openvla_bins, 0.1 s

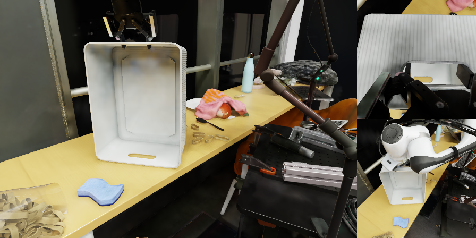R -125 -220 703, 8 63 77, 98 7 -16, 76. Camera 430, 0 -93 -38

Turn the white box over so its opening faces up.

128 128 128 128 128 128 219
